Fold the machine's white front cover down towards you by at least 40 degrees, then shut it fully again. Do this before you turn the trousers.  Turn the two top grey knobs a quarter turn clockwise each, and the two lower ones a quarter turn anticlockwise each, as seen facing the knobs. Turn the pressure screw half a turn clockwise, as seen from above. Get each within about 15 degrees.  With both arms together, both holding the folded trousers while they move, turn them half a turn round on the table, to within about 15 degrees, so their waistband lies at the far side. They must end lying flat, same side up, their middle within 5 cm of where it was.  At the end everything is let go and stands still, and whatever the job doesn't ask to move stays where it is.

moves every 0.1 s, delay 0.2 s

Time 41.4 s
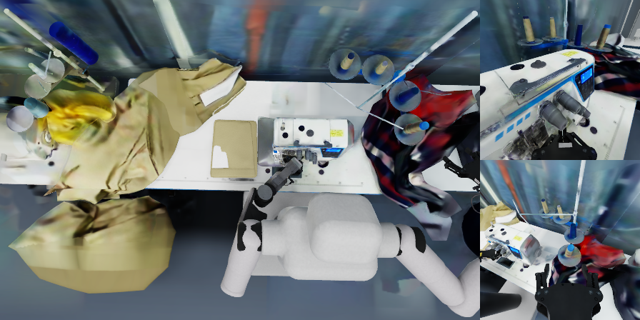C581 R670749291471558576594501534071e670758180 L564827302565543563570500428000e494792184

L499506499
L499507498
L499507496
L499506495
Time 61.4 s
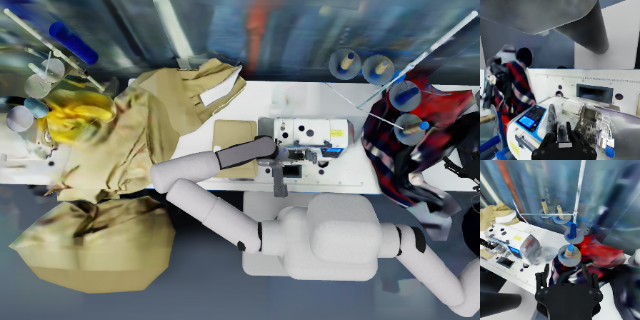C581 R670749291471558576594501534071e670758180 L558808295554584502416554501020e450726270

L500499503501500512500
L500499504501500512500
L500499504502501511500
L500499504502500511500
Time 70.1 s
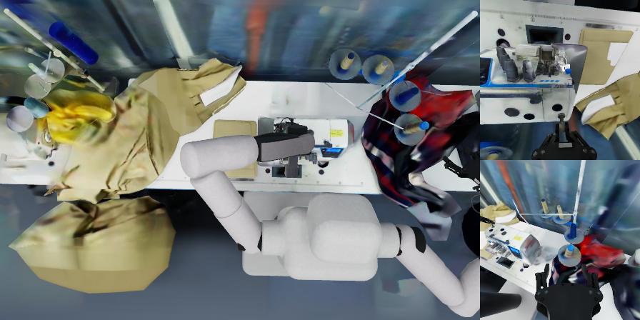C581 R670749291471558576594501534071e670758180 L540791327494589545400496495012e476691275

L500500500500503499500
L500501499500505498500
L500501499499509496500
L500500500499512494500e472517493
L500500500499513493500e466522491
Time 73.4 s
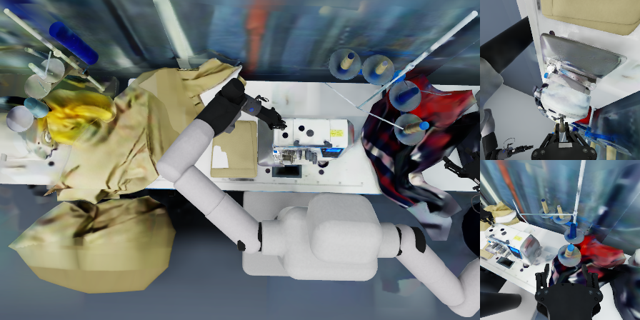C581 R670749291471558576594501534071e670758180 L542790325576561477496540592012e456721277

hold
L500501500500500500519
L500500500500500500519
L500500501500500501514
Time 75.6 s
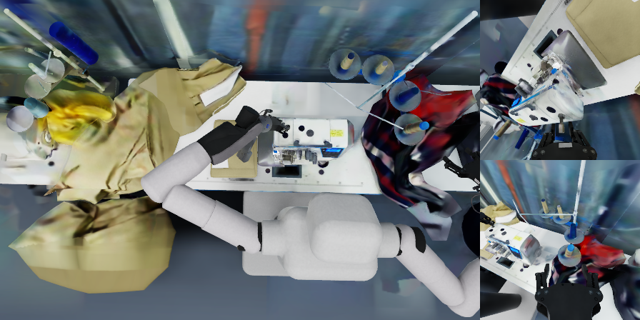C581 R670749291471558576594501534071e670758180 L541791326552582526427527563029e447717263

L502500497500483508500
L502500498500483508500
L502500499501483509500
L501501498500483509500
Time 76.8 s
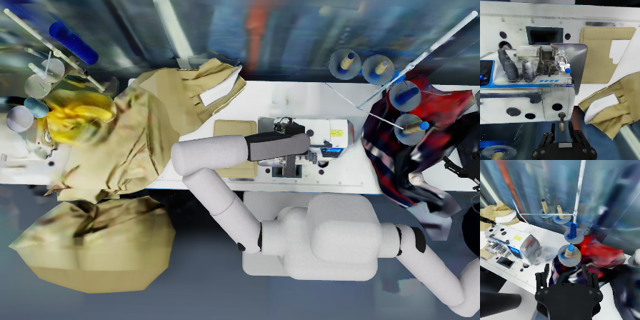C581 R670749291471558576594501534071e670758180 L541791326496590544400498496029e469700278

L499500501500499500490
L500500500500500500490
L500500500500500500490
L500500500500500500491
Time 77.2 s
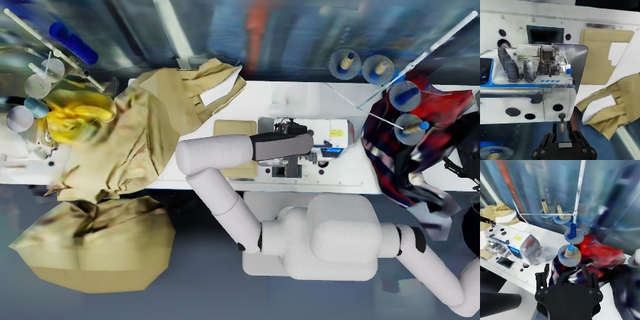C581 R670749291471558576594501534071e670758180 L540791327495589545400497495019e472698278

L500500499500500500493
L500500499500500500494
L501500500500500500495
L501500500500500500495
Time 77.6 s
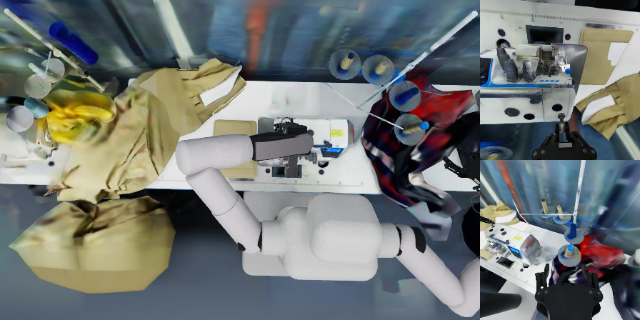C581 R670749291471558576594501534071e670758180 L540791327495589545400496495012e472698278

L501500499500500500495
L501500499500500500505
hold
hold
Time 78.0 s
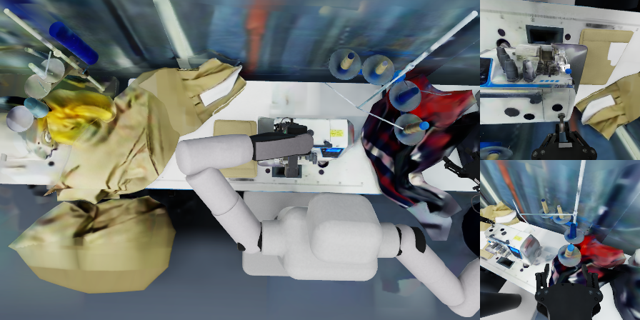C581 R670749291471558576594501534071e670758180 L540791327494589545400496495012e472697278

hold
L500500500500503499500
L500500499500505498500
L500500499500509496500
L500500500499512495500e481503486
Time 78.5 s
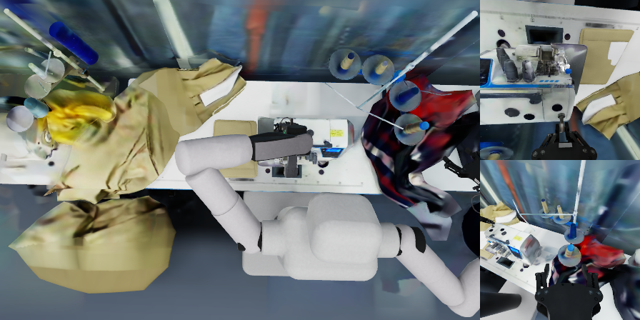C581 R670749291471558576594501534071e670758180 L540791327497589545400497498012e470698277

L500500500499513494500e477507485
L499500500500514493500
L500500500500514493500
L500500500499514493500
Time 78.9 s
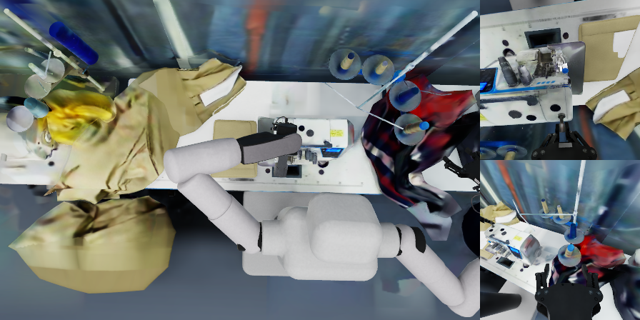C581 R670749291471558576594501534071e670758180 L540791327513589544402505518012e462701272

L500500501499514493500
L499500501499514492500e478523488
L500500501499514492500e480524489
L500500501499513493500
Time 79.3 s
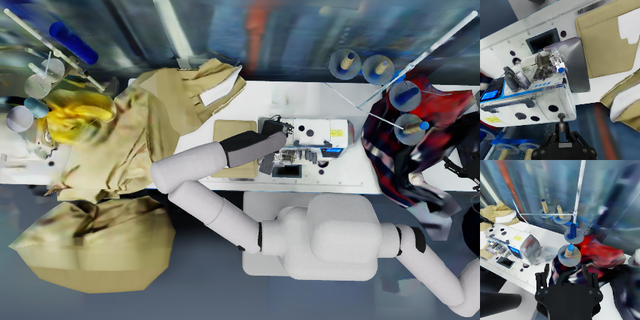C581 R670749291471558576594501534071e670758180 L541791326530587538409514539012e454707267

L499501501499513493500
L499501501500514493500
L499501501499514493500
L499501501499513493500
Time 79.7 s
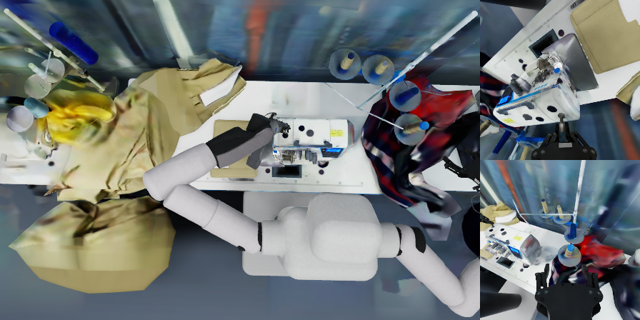C581 R670749291471558576594501534071e670758180 L541791326546584530422522558012e448714264

L499501501499513493500
L499501502499513493500
L499502502499514493500
L499502501499514493500
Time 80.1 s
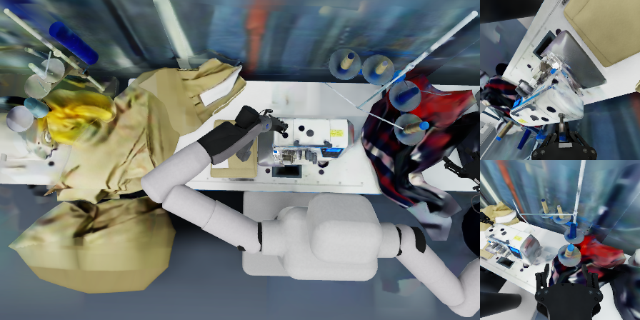C581 R670749291471558576594501534071e670758180 L541790326559579518438530573012e447718263

L499502502499513493500
L499502502499513494500
L499502502499514494500
L499502502500514494500
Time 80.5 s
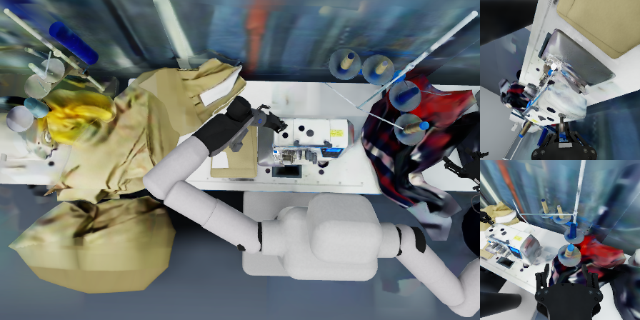C581 R670749291471558576594501534071e670758180 L542790325569573503459535584012e449719267

L500502502500514493500
L500502502500514493500
L500502501499512494500
L500502501500511495500
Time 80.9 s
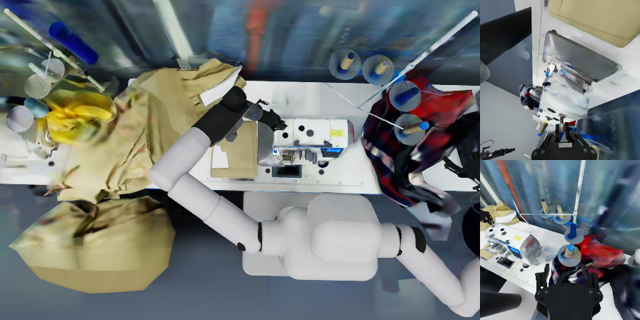C581 R670749291471558576594501534071e670758180 L542790325574566487482539590012e453720272

L500501500500509497500
L500501500500506498500
hold
hold
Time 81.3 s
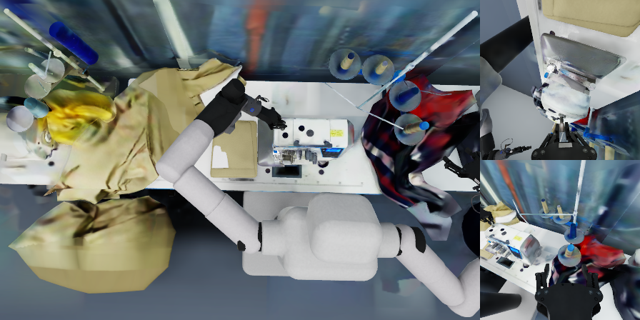C581 R670749291471558576594501534071e670758180 L542790325575562477496539592012e456721277

hold
hold
L500501500500500500519
L500501500500500500519
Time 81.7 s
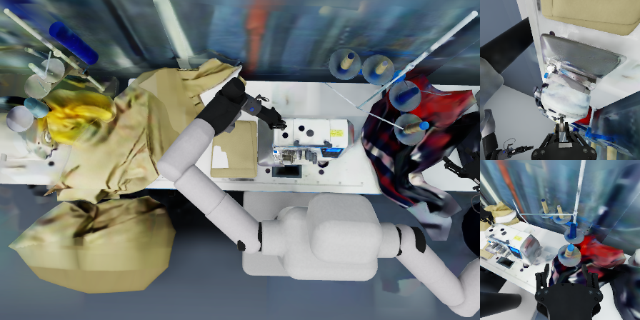C581 R670749291471558576594501534071e670758180 L542790325575561477496540592012e457721277

L499501500500500500514
hold
hold
hold
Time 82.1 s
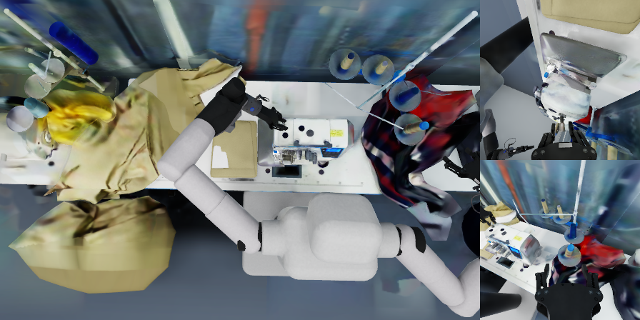C581 R670749291471558576594501534071e670758180 L542790325576561476497539592030e457721277

hold
L496498501
L493495503
L490491505
Re497486490 L490488507
Re496482487 L493491506
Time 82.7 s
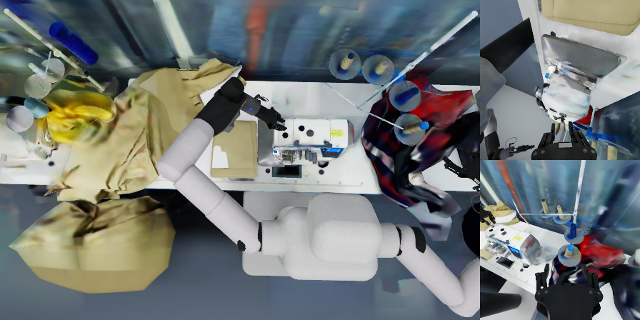C581 R670749291471558576594501534071e669757180 L540789325576561476497540592030e456721277

R503503498 L491497503499495501510
L488502499497491502510
L486504496496490502506
Re496484490 L487504496496490502500
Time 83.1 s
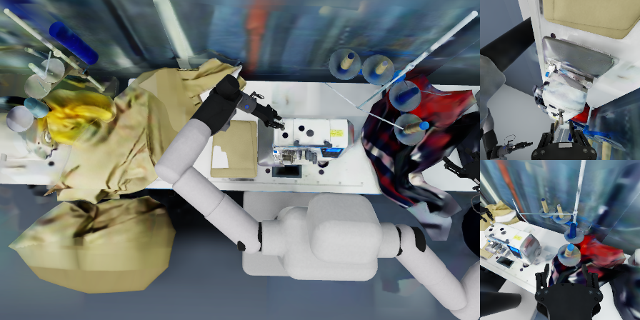C581 R670749291471558576594501535071e669754177 L536787326576562480491542590038e454720274

Re496484490 L488505496496489502500
R502502499 L492503497497492501500
L492504496497492501500
L490505496496490502500e487509483
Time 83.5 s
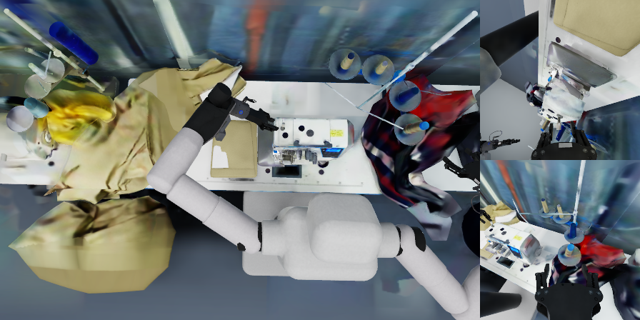C581 R671749291471558576594501534071e668751175 L531790325577563487477546586039e449722268

L488507495496489502500e486511481
L494504497498493500500
L495505495497493500500
L492507495496490502500
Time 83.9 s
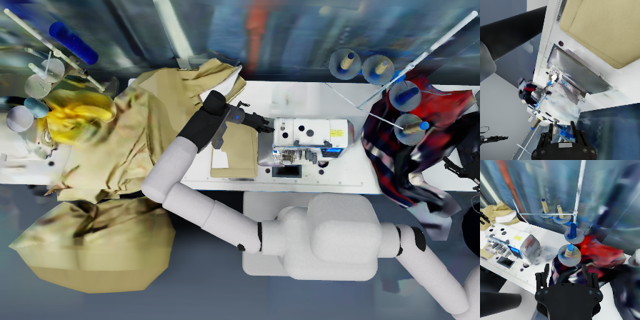C581 R670749291471558576594501535071e668751175 L527792324577564494465549580039e445724262

L490509494495489502500
L495504496497493501500
L495505496497493501500
L493506496496491502500
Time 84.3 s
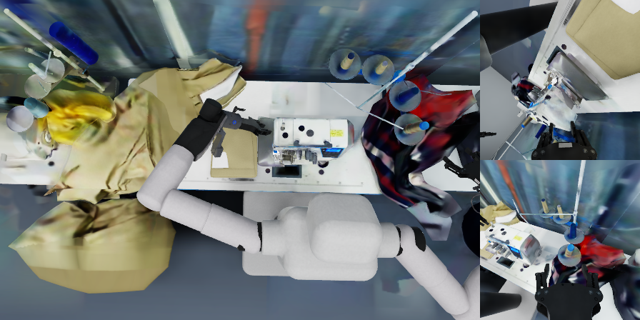C581 R670749291471558576594501535071e668751175 L524796322575566500454553572039e442726256

L490509494496489502500
Re499496498 L495504496498493501500
R496503501502498499460e496499496 L495505495497493501500
R493507502503496498460 L493507496496490502500
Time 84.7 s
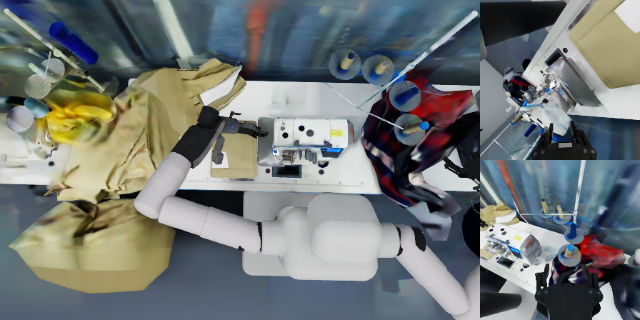C581 R670748291471558576594501535071e667751175 L521799320573568506444555562039e439728251

R490510502504495498466 L491509494495489502500
R493506501503497499485 L495505495497494501500
R492506502503497499495 L497504496498495500500
R490508503505496497500 L496504497498493501500
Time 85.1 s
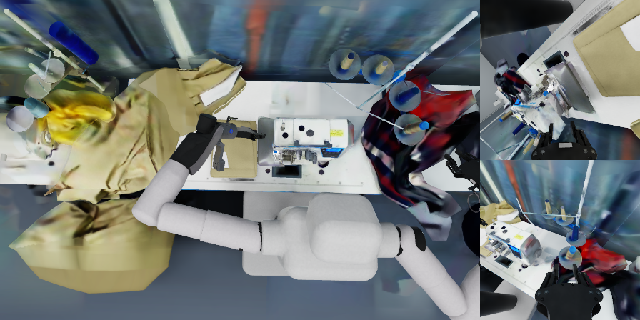C581 R668751291468555577592497539026e665752173 L518802319571570512436556552039e438730246

R488511503506495497500 L494506495497492502500
R488510502506495498500 L495506495497493501500
R490508502504495498500 L496505496498495501500
R489508502504495498500 L496505496497494501500
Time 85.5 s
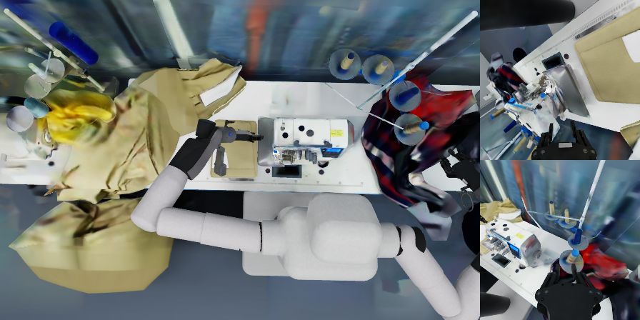C581 R664754293466550580589490545025e663755172 L516804318568572516430557542039e437732242

R487509502505495498500 L495505495497493501500
R487510502505495498500 L494506495497493501500
R488510502506495498500 L495506495497493501500
R489508502505496498500 L496505496497494501500
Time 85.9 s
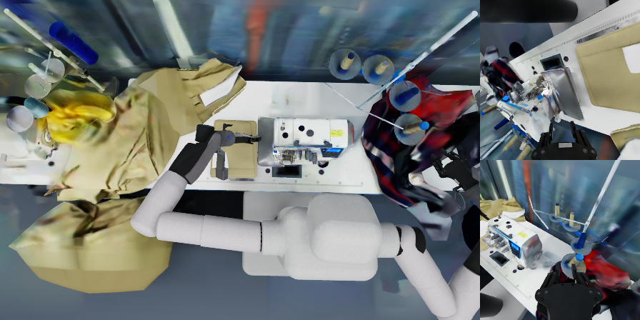C581 R660758293462546580585484550025e660758171 L514807316565573520425557533039e436734238

R489508502504496498500 L496505496497494501500
R488509502505495498500 L495505496497493501500
R487510502506495498500 L495506495497493501500
R487509502506495498500 L495506495497493501500
